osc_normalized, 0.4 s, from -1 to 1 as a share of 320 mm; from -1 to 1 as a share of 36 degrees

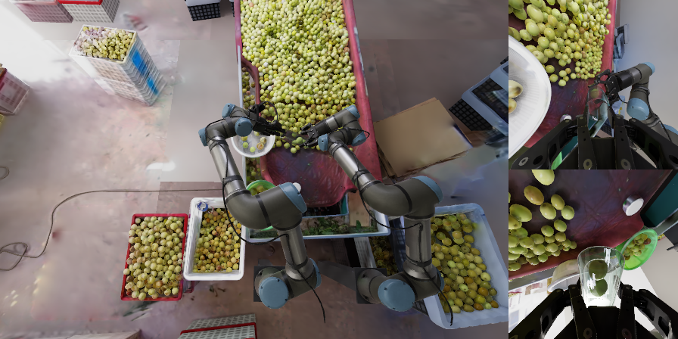R 724 95 234, -31 78 -54, -94 -17 29, 62. L 734 204 321, -4 -83 -55, 0 -55 83, 41. Camera 205 330 1432, 28 1 -96, 2 -100 0

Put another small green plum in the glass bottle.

[0.000, 0.000, 0.000, 0.000, 0.000, 0.000, 0.52, 0.006, 0.127, 0.096, -0.002, 0.004, 0.002, 0.06]
